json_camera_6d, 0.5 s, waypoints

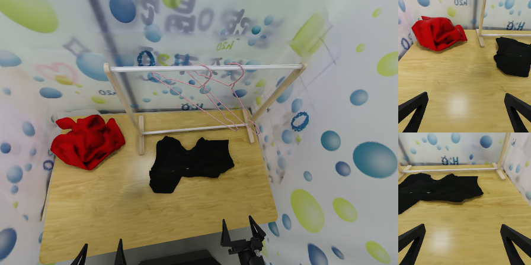R 140 322 597, -15 -73 67, 98 -3 19, 99. L -304 359 521, -14 -71 69, 99 -5 15, 100. Base. Camera 794, 15 -40 -90
{"right": {"position": [0.140, 0.322, 0.597], "rotation": [0.117, -0.687, -0.717, 0.982, -0.029, 0.187], "gripper": 0.099}, "left": {"position": [-0.304, 0.359, 0.521], "rotation": [0.074, -0.705, -0.706, 0.987, -0.050, 0.154], "gripper": 0.100}, "base": [0.000, 0.000, 0.000]}

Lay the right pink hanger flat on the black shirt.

{"right": {"position": [0.140, 0.322, 0.597], "rotation": [0.117, -0.687, -0.717, 0.982, -0.029, 0.187], "gripper": 0.099}, "left": {"position": [-0.304, 0.359, 0.521], "rotation": [0.074, -0.705, -0.705, 0.987, -0.050, 0.154], "gripper": 0.099}, "base": [0.018, 0.013, 0.000]}
